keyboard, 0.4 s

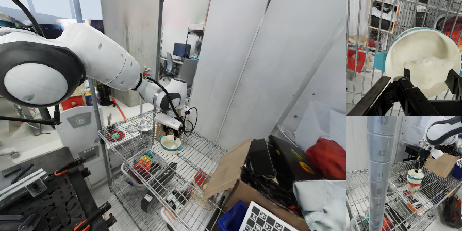R 49 492 599, 0 100 1, -88 0 47, 51. Camera 587, 6 49 87, 99 -12 0

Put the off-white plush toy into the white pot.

> x40
